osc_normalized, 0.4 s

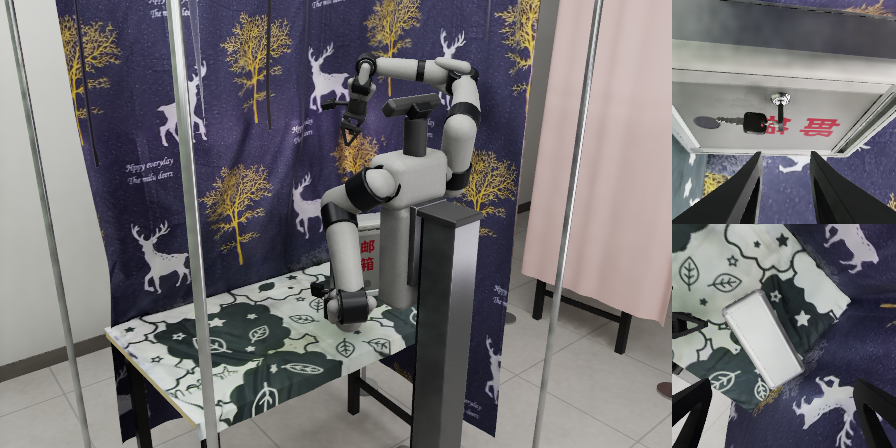R 397 -138 567, 30 1 -95, 64 -74 20, 89. L 291 -49 141, 64 -76 7, 3 12 99, 30. Camera -1025 1100 959, 72 -60 -34, -64 -77 0

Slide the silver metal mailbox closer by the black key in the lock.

[0.000, 0.000, 0.000, 0.000, 0.000, 0.000, -0.98, 0.054, -0.116, -0.026, 0.006, 0.004, -0.032, 0.34]
